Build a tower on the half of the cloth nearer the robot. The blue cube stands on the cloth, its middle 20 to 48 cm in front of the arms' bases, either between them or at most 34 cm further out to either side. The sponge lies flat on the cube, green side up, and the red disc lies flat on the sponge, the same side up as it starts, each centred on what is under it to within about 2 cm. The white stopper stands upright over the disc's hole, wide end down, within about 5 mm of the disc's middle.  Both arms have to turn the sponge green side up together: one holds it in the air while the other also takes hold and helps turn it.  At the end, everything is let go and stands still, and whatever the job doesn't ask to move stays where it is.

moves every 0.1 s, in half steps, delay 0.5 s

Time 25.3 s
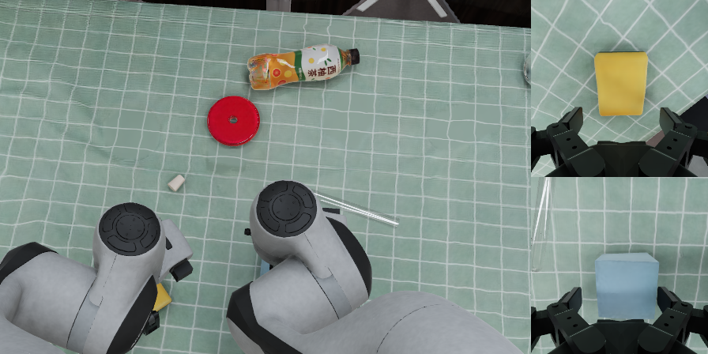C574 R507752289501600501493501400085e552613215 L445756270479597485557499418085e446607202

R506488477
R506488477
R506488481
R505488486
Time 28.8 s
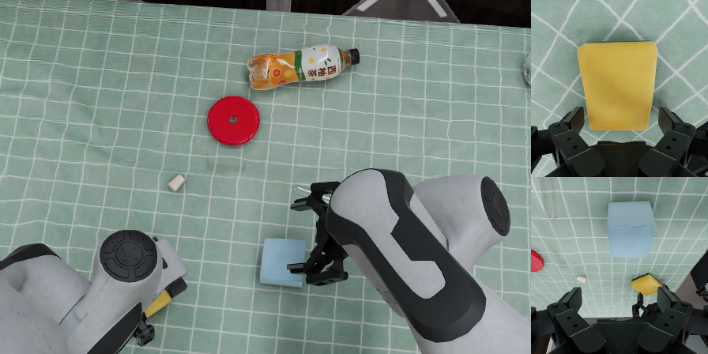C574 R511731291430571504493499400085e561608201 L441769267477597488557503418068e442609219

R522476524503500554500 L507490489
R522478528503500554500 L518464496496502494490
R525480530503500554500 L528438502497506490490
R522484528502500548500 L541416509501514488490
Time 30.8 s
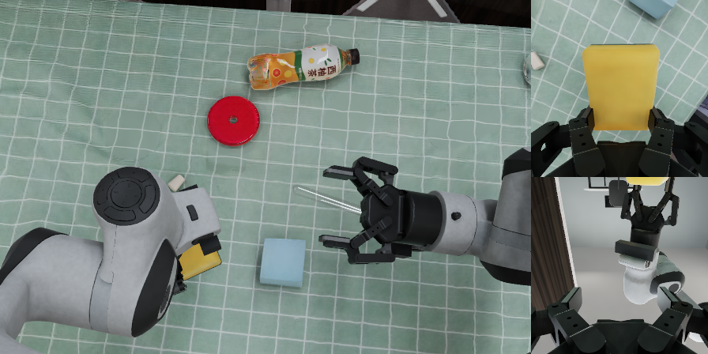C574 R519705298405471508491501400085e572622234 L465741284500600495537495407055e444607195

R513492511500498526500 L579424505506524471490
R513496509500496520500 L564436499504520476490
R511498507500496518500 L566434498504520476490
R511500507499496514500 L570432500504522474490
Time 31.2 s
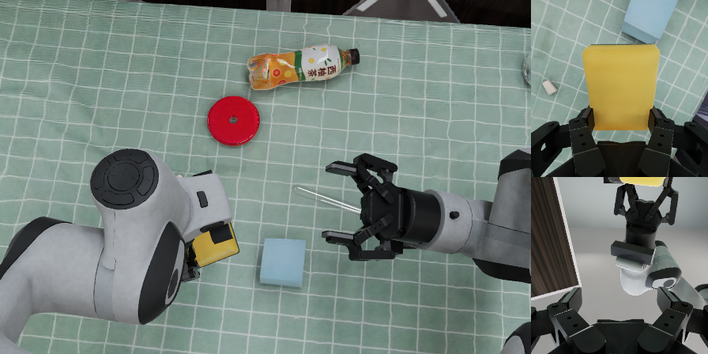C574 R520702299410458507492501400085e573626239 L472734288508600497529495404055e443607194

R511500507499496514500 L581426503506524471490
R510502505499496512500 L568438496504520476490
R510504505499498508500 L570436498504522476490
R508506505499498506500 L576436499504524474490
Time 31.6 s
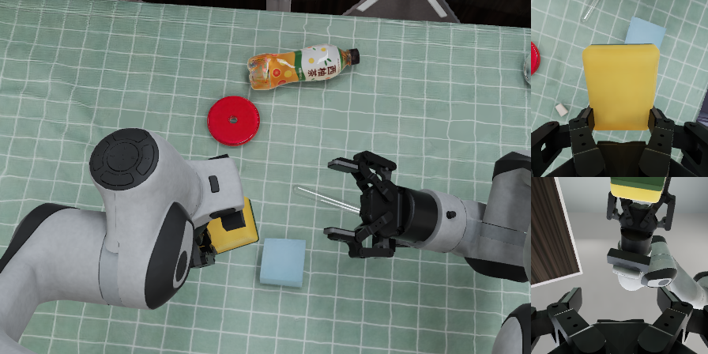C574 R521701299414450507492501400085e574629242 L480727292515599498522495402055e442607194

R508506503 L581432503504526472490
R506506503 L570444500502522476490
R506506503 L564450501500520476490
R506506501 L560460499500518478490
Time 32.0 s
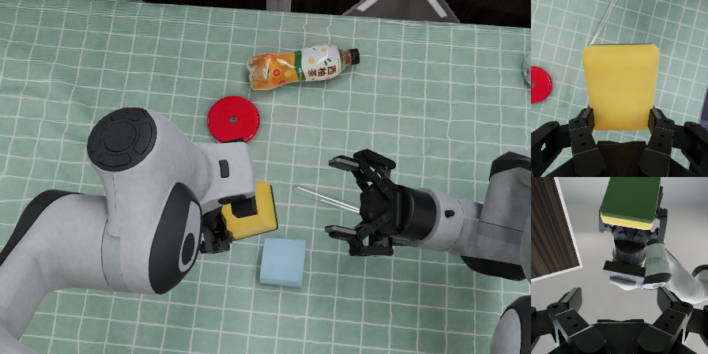C574 R521700300416446507492500400085e575631244 L488718297524597500513497401055e441607194

R506506501 L558464499500518478490
R504504500 L556468495500518480490
L552470494498516482490
R500500496 L547474490499514484490
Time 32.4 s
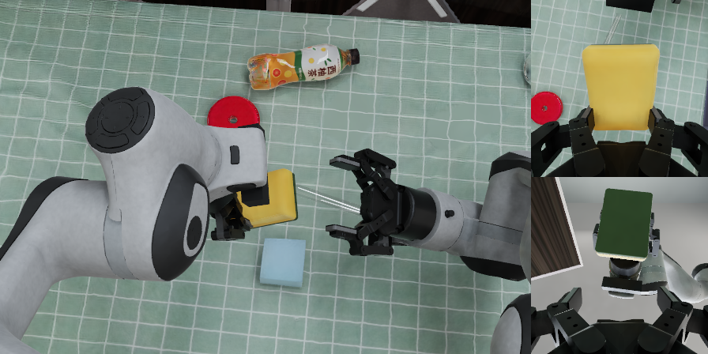C574 R522700300417445507491500400085e575632244 L495710300531595500505499400055e440607194

R497498494 L543476488499514484490
R497498494 L543476486499514484490
R499498494 L543476486499514484490
R499498494 L543474486499512484490
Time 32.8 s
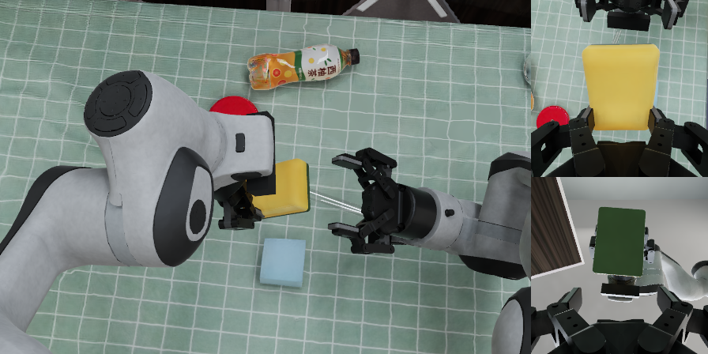C574 R523701301418443507491499400085e576633246 L499707302536593500501500400055e441607196

R500498496 L541476484499512486490
L537480483499510486490
L533482481499510488490
L530486479499510488490
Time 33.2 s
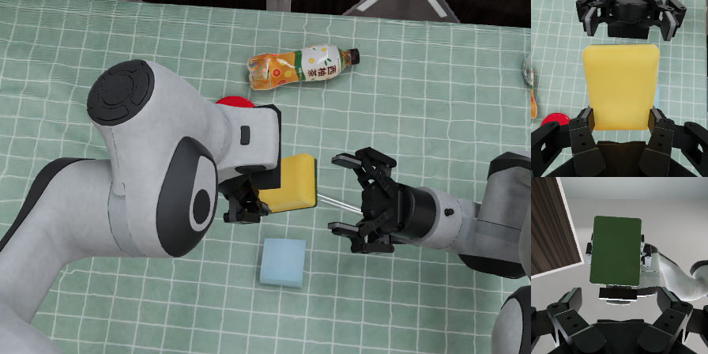C574 R522701301418443507492500400085e576633246 L501705303538593499498500400055e441607197

L528486480499510488490
L528486478499510488490
L525488482499508490490
L515490487499504494490
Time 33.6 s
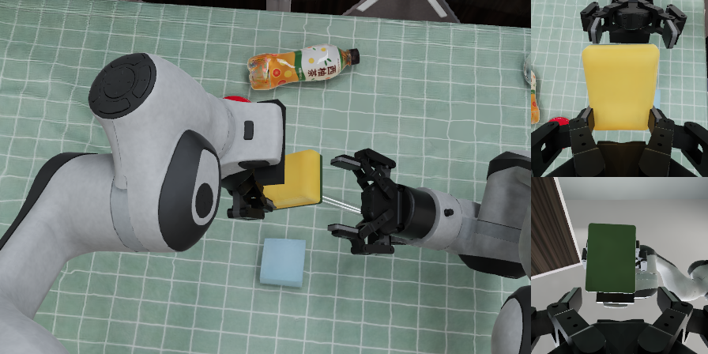C574 R522701300418444506493500400085e576633246 L503704304539592499497500400055e441607198

L507492491
L499492494
L498494496
L496496496
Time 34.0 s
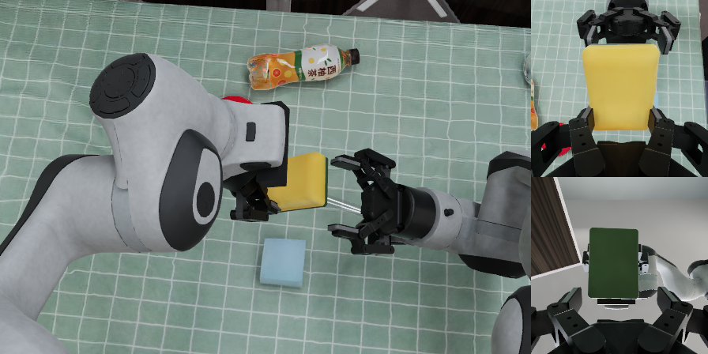C574 R522701300418444506493500400085e576633246 L505703303542591497494500400055e441607198

L496496496
L497496494
L497496494
L497498494
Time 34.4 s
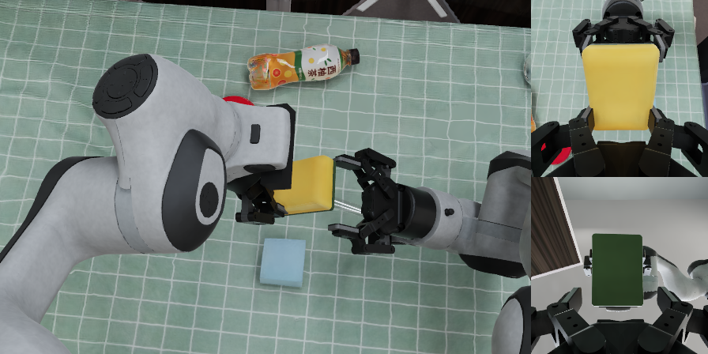C574 R522701300418444506493500400085e576633246 L507703302543590496493500400055e441607198

L498500496
L498502496
L498504496
L496506496
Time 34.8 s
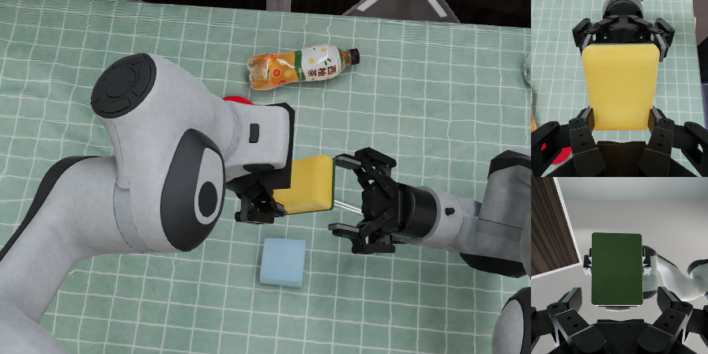C574 R522700300418444506493500400085e576633246 L507702302544590497493500400055e441607198

L498504496
L498504498
hold
hold
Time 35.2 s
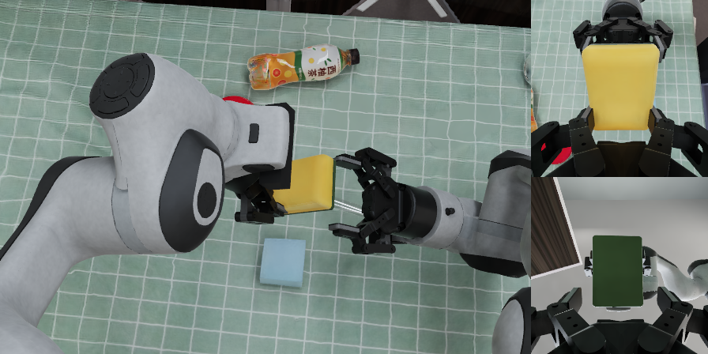C574 R523700301417444506493500400085e576633246 L507702302544590497493500400055e440607197

hold
hold
hold
hold
R492496501
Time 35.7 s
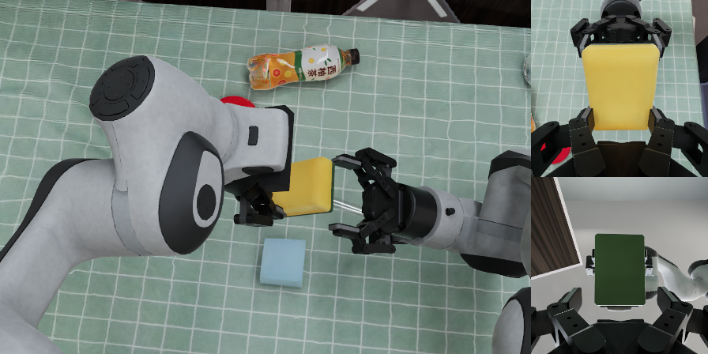C574 R522701300417444506493499400085e576633245 L506702301543590497493500400055e440607197

R486492501
R472484502
R458476504
R448468506
R443464511
R453468512
R463474513
R479482514498504502500
R489490515498506504500
R495494516496506504460
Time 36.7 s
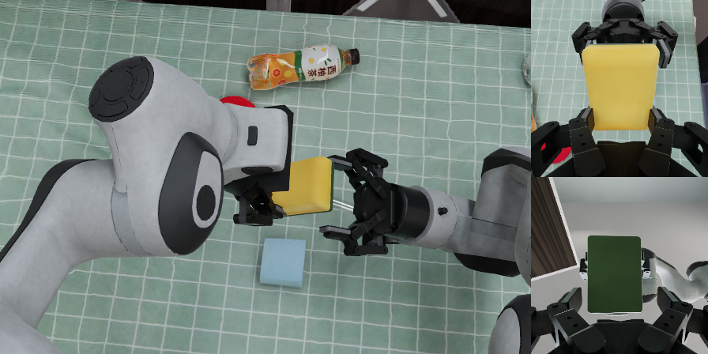C574 R517698300417445504495501400085e574631244 L506702302543590497493500400055e440607197

R495496516496506504460
R495496516496506504460
R495494510498504504460
R492492501499502506460
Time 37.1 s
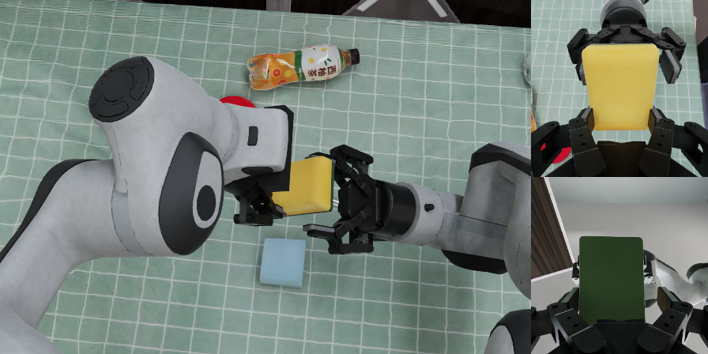C574 R513695299416445503496502400085e572629242 L506702301543590497493500400055e440607197

R492492501499502506460
R492492501501502506460
R494492501
R496492500 L504500502
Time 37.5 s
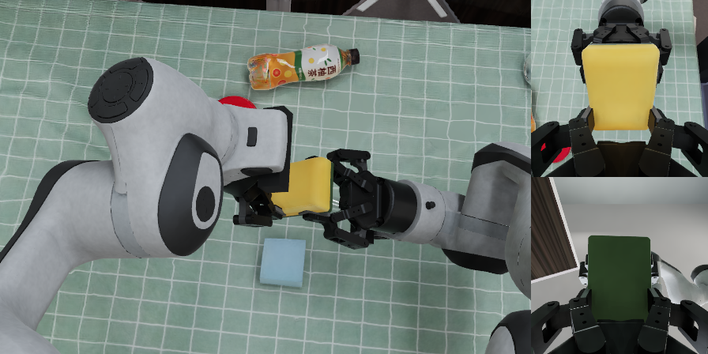C574 R514695301416446505494500400055e572628242 L506702301543590497493500400055e440607197

R496494500 L506502501
R498496500 L508502501
R500498500499500494490 L508506501499502492490
R504502500499500486490 L510508501499502484490
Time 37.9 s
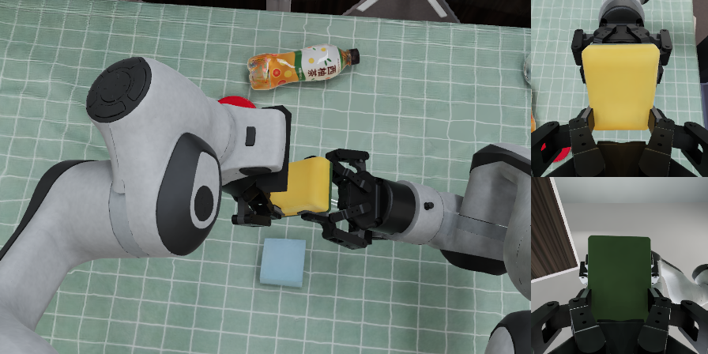C574 R513695301417445506493500400055e572628242 L505702301543590497493500400055e440607197

R500500500497500468490 L512510501497502468490
R498500500498500452490 L514512501496502454490
R498500500497500440490 L516512501496502448490
R502500498496500434490 L522512498495502446490
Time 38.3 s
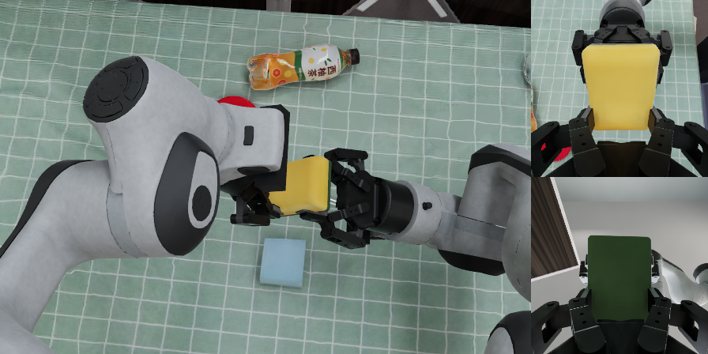C574 R513695301417445506493500400055e572628241 L505702301544590497494500400055e440607196

R504502498496500432490 L526512498495504444490
R506506497496502432490 L528514498495506444490
R506510499496502432490 L530516499495506444490
R506512499496502434490 L530516499495506446490
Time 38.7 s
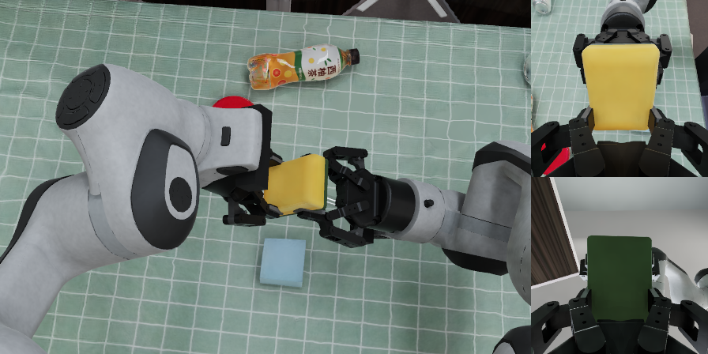C574 R511694302411455506493499400055e571623235 L505702302560580497495500400055e439607197

R506512501496502434490 L532516501497506446490
R508512501496500434490 L532514501497506446490
R506512503496500434490 L532512503497506444490
R506512503496500434490 L532512503499506444490
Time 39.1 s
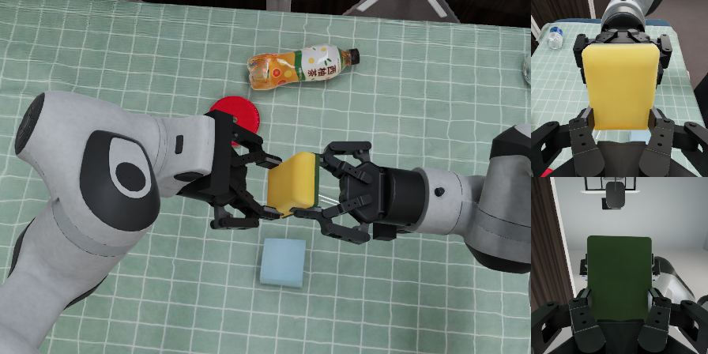C574 R510693301402483506494500400055e568614220 L506703301580560497496500400055e438607201

R504514504498500434490 L530510503499506442490
R504514504498500434490 L531508505501506442490
R503512506498500434490 L529506506501506442490
R503512508499500436490 L529504508501506442490
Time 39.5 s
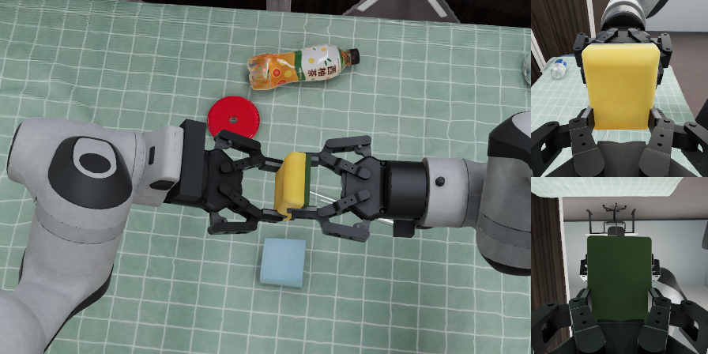C574 R509693301401512506494499400055e565609205 L508704301593536496496499400055e439608210

R503510512499500436490 L529500512501504442490
R503510516499498436490 L527498516503504442490
R504510520501498436490 L528498520503504442490
R506512522501500436490 L528496522503504442490
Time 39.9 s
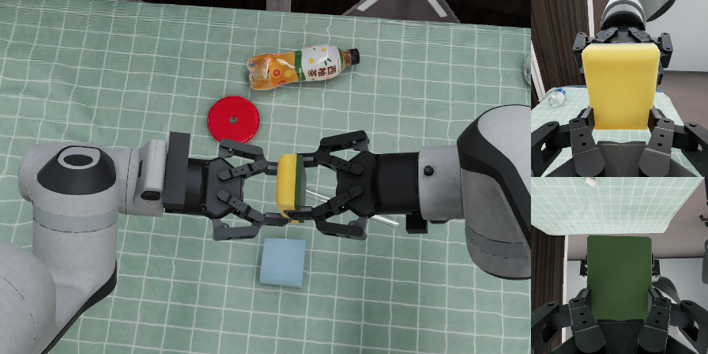C574 R508694300408540506493498400055e563607194 L510705299599509495495498400055e441611223

R506514522501500438490 L528496522503504440490
R506514520499500438490 L528496520503504440490
R506512520499500446490 L524494520504502448490
R506510520500500456490 L520494520504502455490
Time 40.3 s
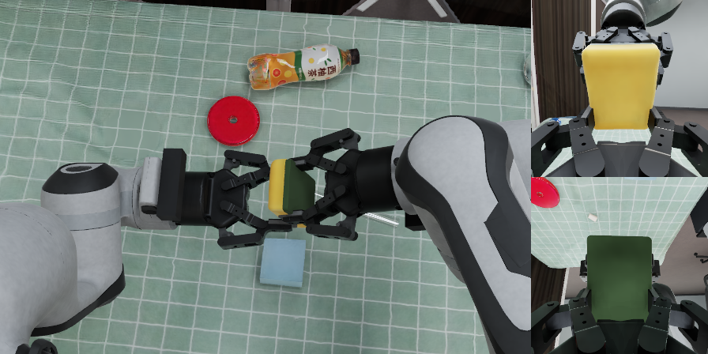C574 R507695299424565504493498400055e561607187 L512704298598481496495497400055e445617237

R506508520502498472490 L516496521505502469490
R506504522502498482490 L514496523506502481490
R506502522501498490490 L512496523505502490490
R506502522501498492490 L512494521505502492490
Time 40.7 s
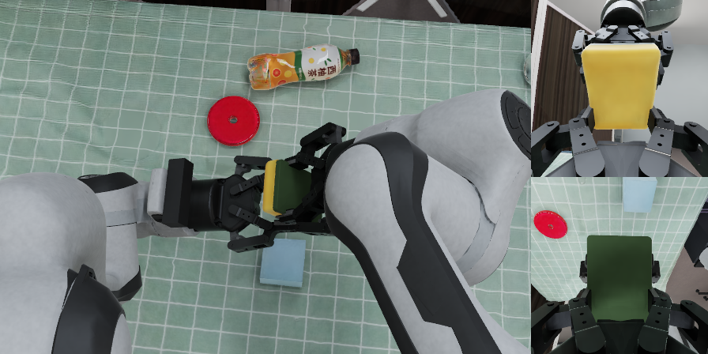C574 R507696299445584503493498400055e559607185 L514704298589455496494497400055e448626251

R506502520501498492490 L510496521505502494490
R506502520499498492490 L510496519503500494490
R506504518499498494490 L510498517503500494490
R503508512 L505502514
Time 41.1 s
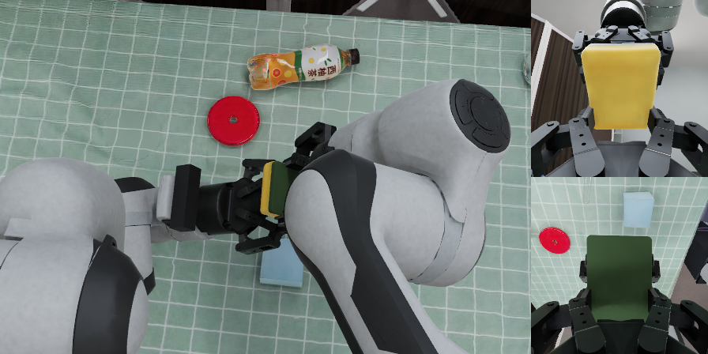C574 R507697299453588503492499400055e558607185 L514704298584447496493498400055e449631257

R501510508 L503506508
R498508504 L502506504
R498506500
R498504498
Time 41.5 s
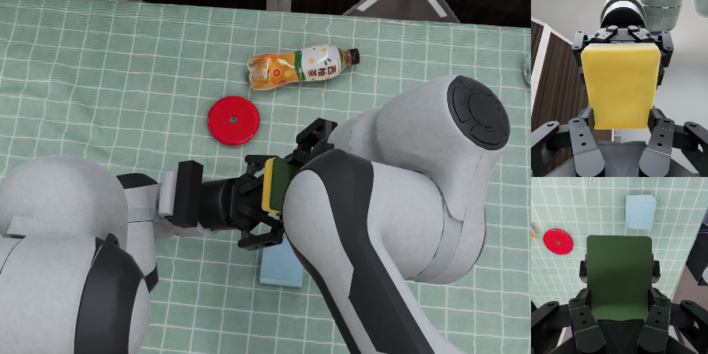C574 R507696300456590504492501400055e558607185 L515703300583445495493499400055e449632258

hold
L502498496
R500500496 L502498496
R500500496 L502498496
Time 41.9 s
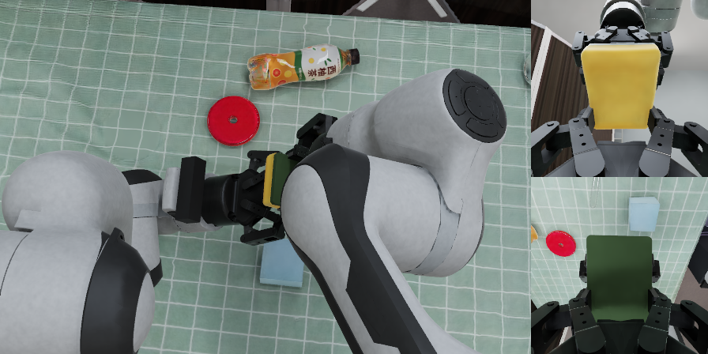C574 R508697302456590504492501400055e558607187 L516704301582443495493499400055e450634260

R500500496 L502498496
R500500496 L502498496
L500498496
L500498496
L500498496
L500498496500502502530
L500498496500502502530
L500496496500502502530
R502496502 L498498498500500502522
R507492511 L494500499500500502510
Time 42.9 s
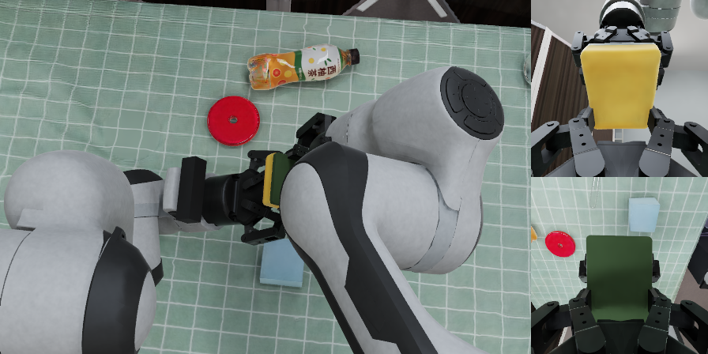C574 R508697302456590503493500400055e558607187 L516704301582443495493500400055e450634260

R511490515504504500490 L492502499
R511490515504504500490 L492502497
R511490515506504499490 L494502497
R511494513 L496502494
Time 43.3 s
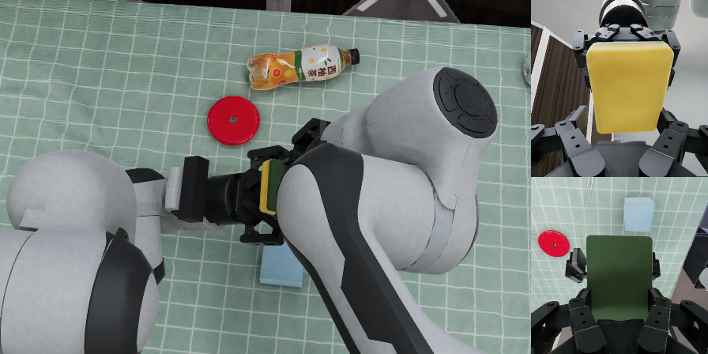C574 R506698300456590500495498400055e558607187 L517703301582443493492501400085e450634260

R509496507 L496502494
R504498502 L497500492
L497500492
L485506493
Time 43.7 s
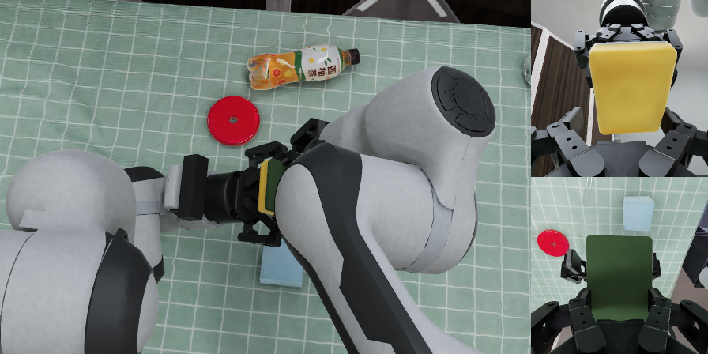C574 R506697300456590501494498400055e558607187 L516703302583444494493501400085e450634260

L476512496
L454526500498500502500
R502500496 L436536501500500504500
R501510492500498496490 L420544501501500512500
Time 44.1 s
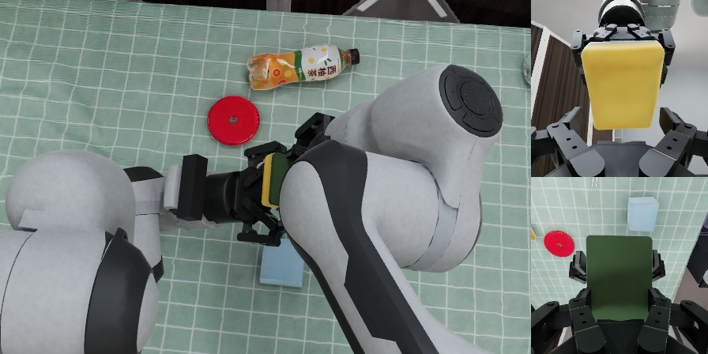C574 R507697302456590503493500400055e558607187 L516704301583444494493501400085e450634260

R499522490499498492490 L410548500502500518500
R496548482498500482490 L413542497502498528500
R492572475498500472490 L421530493505498536500
R487592469497502466490 L437514489505500540500
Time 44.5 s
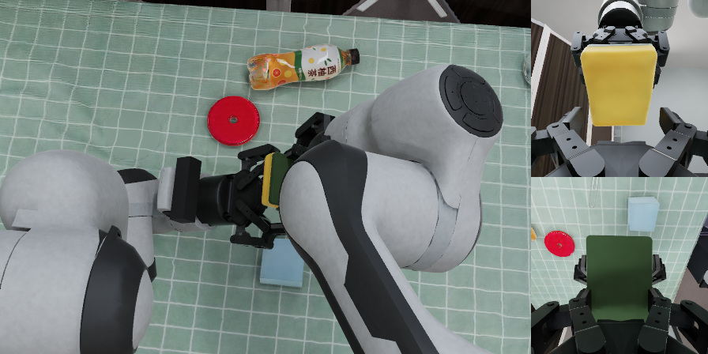C574 R507697302456590503493500400055e558607187 L513705301584445494493500400085e449634260

R483604467495502462490 L449498486506502542500
R483600471495502466490 L461488487505502536500
R486602475495502468490 L463486487503502536500
R488604477495500468490 L463488485501502536500
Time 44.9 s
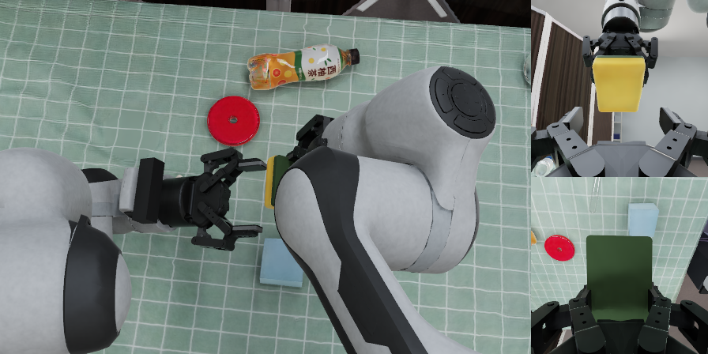C574 R508700301463593503494501400055e557607188 L498712301590457495493498400085e443632258

R490598479495502470490 L467494485501502534500
R488600477493502468490 L465494485501502534500
R486604477493502468490 L463494485501502536500
R486598477493502470490 L467496487501502534500
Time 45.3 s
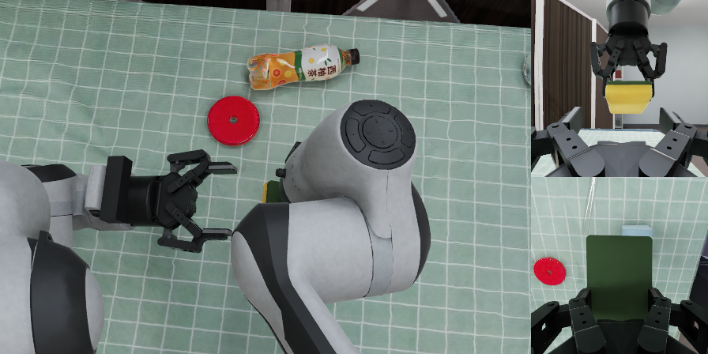C574 R507713295483598502494501400055e555608190 L489713300597477494494500400085e440625251

R482602477493502470490 L463494487501502536500
R482604477493502470490 L459492485501502540500
R481588484494502478490 L467492487501502534500
R479586488492502483490 L461490485501500538500
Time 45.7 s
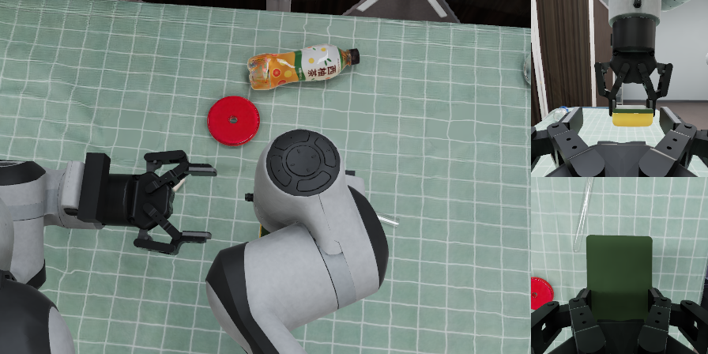C574 R507724292499600502494502400055e554608196 L483713299600493494494500400085e437619242

R481586492493504485490 L454492484502502542500
R486578497493504489490 L446494483502502548500
R488570497491504493490 L442490483502500548500
R492556503492504495490 L441488485502500550500
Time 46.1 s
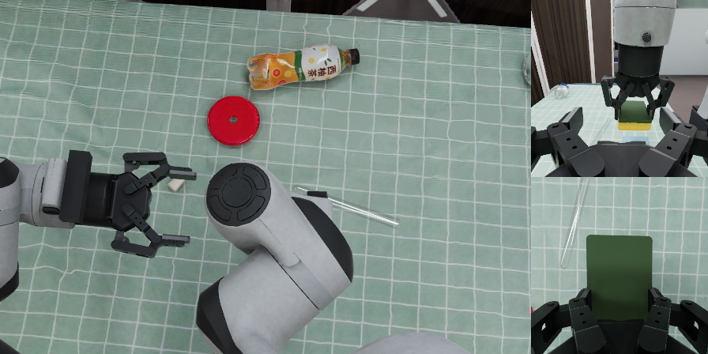C574 R506739288518598502494503400055e552610206 L475714297599515494493500400085e435613229

R497542506494504497490 L440488483502500550500
R497528506 L440488483502500550500
R497520506 L440490483504500550500
R496516504 L440492483504500550500
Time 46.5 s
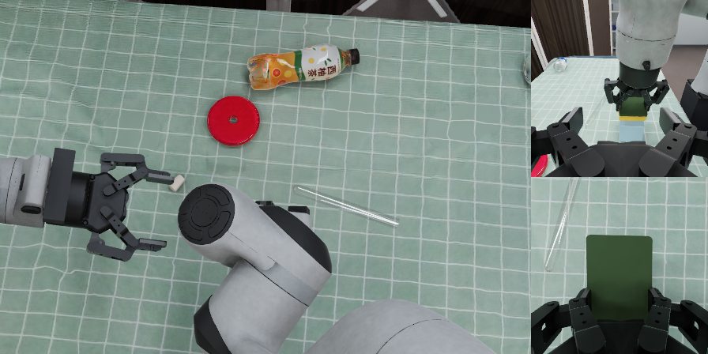C574 R505748286525597501495502400055e551613215 L466714296592538493493500400085e432609216

R496514504 L440494481502500552500
R496514502498502498530 L438496481502498552500
R496514502496502498530 L438496481502498552500
R496514502496502498530 L438496483502498552500
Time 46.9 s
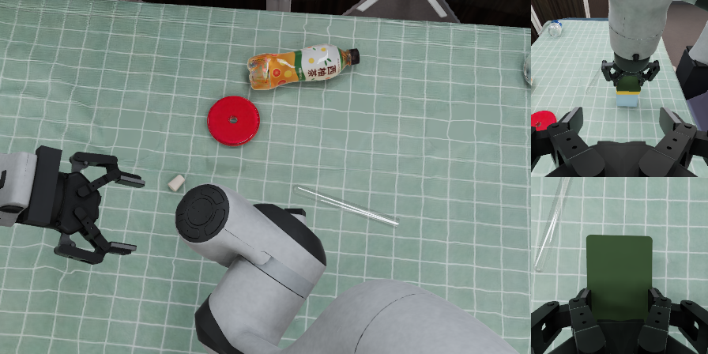C574 R504752286526597499494501400055e551615220 L455713294579561494493500400085e431608202

R498512502496502500522 L436496481502500552500
R500508502498502500510 L436498481502500552500
L436498481502500552500
R498486500 L436498481502498552500
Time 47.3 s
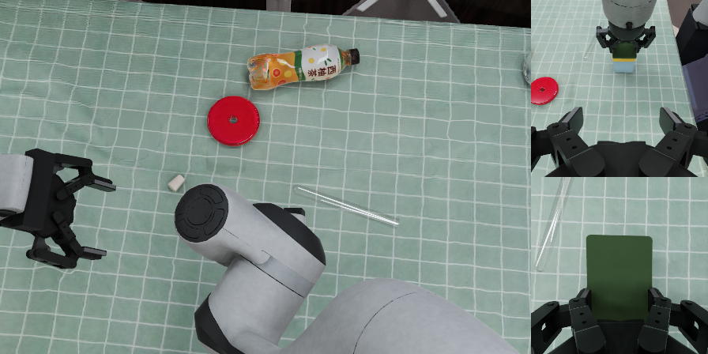C574 R504752286526597500494501400063e551615221 L444713292559581496493500400085e431608190

R494470499 L436498481502498552500
R485454509 L442500483502498546500
R477440518 L448500484502500542500
R467434537501500506500 L461502487501500532500
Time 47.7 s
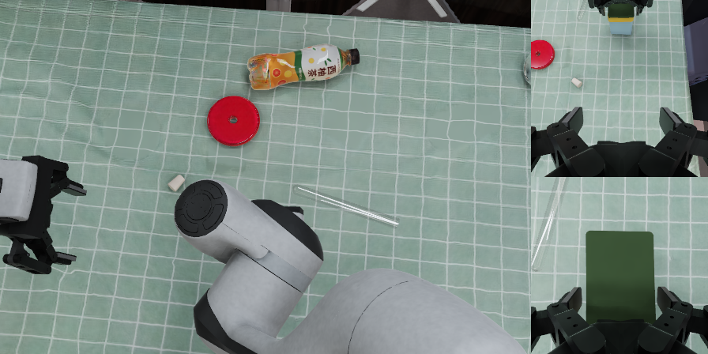C574 R504754287525597498493499400084e550616223 L434712290535594498493501400085e434609182

R460436552499500510500 L473502488500500524500
R463448541497498510500 L483502491499498514500
R462470549495498512500 L491502493499498508500
R459490558493498515500 L496502494499498506500
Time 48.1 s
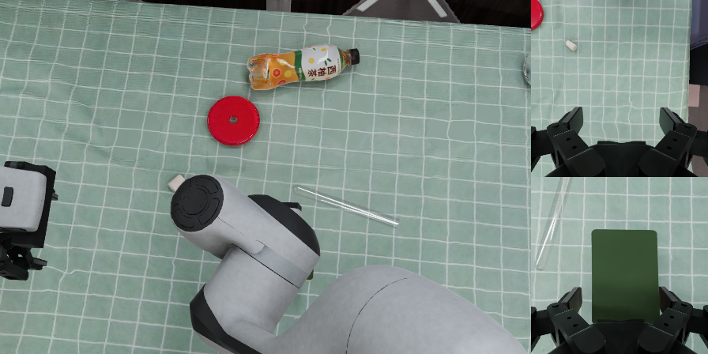C574 R503752289527596498493500400084e550617223 L424712289511599500493501400085e438610177

R455504566491498515500 L497502494
R454514576491498517500 L499502494
R453518584491496517500 L499502494
R451520586493496517500 L500500496
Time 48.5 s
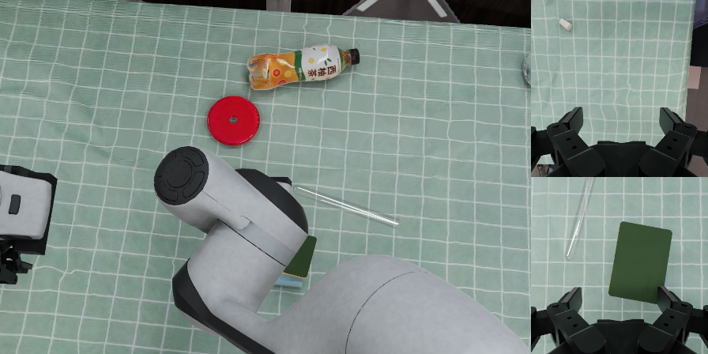C574 R498743298525597502492504400084e550617224 L420712288502600501493501400085e440611175

R449520587495496514500
R449520587495494514500
R449520587497494512500
R449520589497494512500
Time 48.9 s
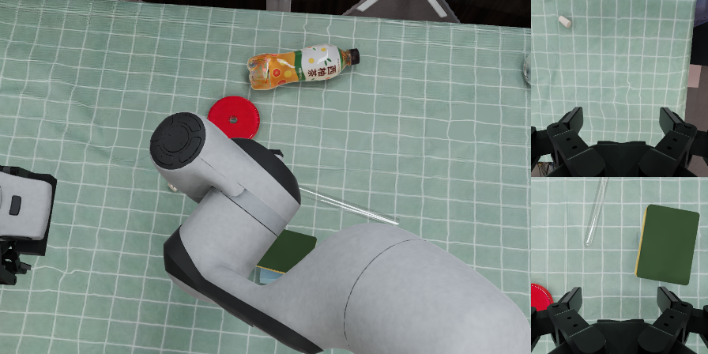C574 R493744309520598501491502400084e549622231 L420712288501600501493501400085e440611175

R450522591499494512500
R450522593499494514500
R452524592501492514500
R452526592501492514500
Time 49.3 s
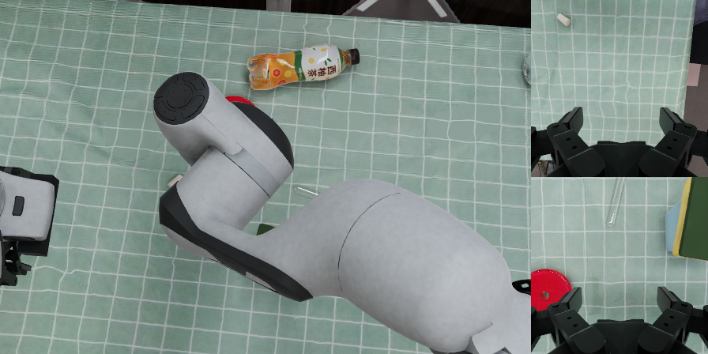C574 R488749321514599499490501400084e548630241 L420712287500600501493501400085e440611175

R455522586501492512500
R462512568501494510500
R463506559501494510500
R466500553501494510500
